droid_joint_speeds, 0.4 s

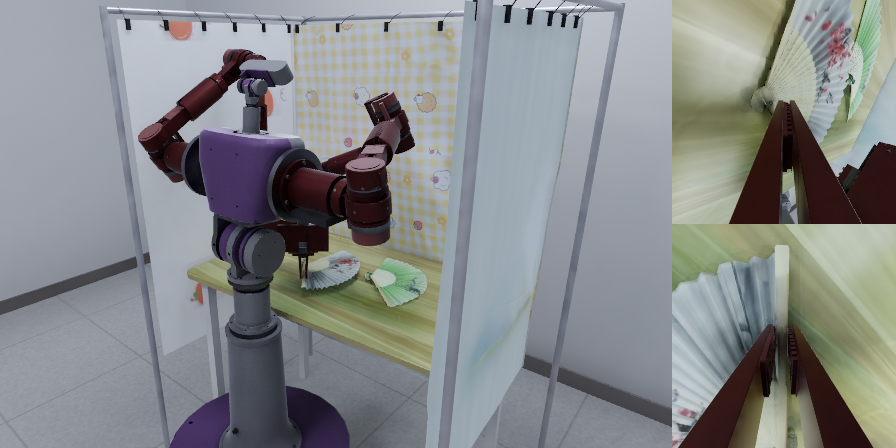R joints 15 115 -21 -85 -65 -73 60, 227 39 45, -19 -16 -97, -67 74 0, 9. L joints 141 -98 -88 -120 71 40 81, 315 128 72, 20 -55 -82, 29 -76 58, 0. Camera -810 -966 741, 72 60 -34, 64 -77 0

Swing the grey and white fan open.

[-0.19, -0.04, 0.04, 0.01, -0.19, -0.09, 0.05, 0.95, 0.13, 0.09, 0.01, 0.02, -0.07, 0.03, 0.20, 1.00]
